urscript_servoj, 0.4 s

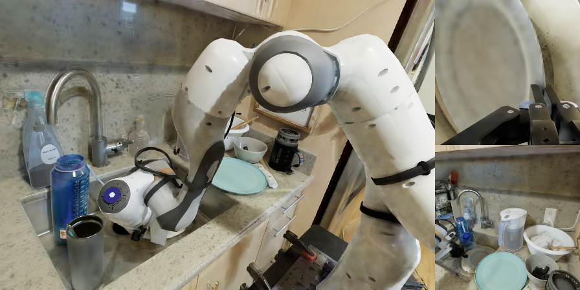R joints 35 46 -9 -112 -65 143 53, 566 170 59, 37 -52 -77, -42 64 -64, 6. Camera 39 533 652, 58 -71 -40, -71 -68 17
servoj([0.6177, 0.8056, -0.1526, -1.9467, -1.1283, 2.4928, 0.9174])
rq_move(238)

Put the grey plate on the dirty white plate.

servoj([0.5838, 0.8384, -0.1345, -1.9271, -1.1144, 2.5361, 0.8751])
rq_move(255)
